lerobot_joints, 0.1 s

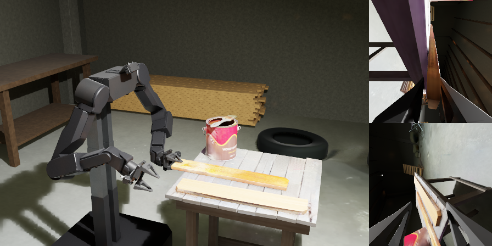R joints 16 22 -9 -128 -113 -48 -5, 464 -304 97, 90 -1 -43, -43 -8 -90, 71. L joints 12 -31 -78 94 110 -23 55, 435 60 13, 96 -28 0, 0 0 100, 32. Torso joints 60. Base. Camera 1118 -1585 888, -35 87 -34, 93 37 0
{"right_j1.pos": 15.9, "right_j2.pos": 22.3, "right_j3.pos": -9.2, "right_j4.pos": -127.7, "right_j5.pos": -113.5, "right_j6.pos": -47.7, "right_j7.pos": -5.2, "right_grip.pos": 71, "left_j1.pos": 11.7, "left_j2.pos": -31.2, "left_j3.pos": -77.7, "left_j4.pos": 93.9, "left_j5.pos": 109.6, "left_j6.pos": -23.3, "left_j7.pos": 54.9, "left_grip.pos": 32, "t1.pos": 60.0, "forward.pos": 0.0, "left.pos": 0.0, "turn_left.pos": 0.0}

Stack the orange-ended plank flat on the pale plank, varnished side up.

{"right_j1.pos": 15.9, "right_j2.pos": 22.3, "right_j3.pos": -9.2, "right_j4.pos": -127.7, "right_j5.pos": -113.5, "right_j6.pos": -47.7, "right_j7.pos": -5.2, "right_grip.pos": 71, "left_j1.pos": 11.8, "left_j2.pos": -31.0, "left_j3.pos": -77.7, "left_j4.pos": 93.9, "left_j5.pos": 109.6, "left_j6.pos": -23.2, "left_j7.pos": 55.0, "left_grip.pos": 0, "t1.pos": 60.0, "forward.pos": 0.0, "left.pos": 0.1, "turn_left.pos": 0.0}
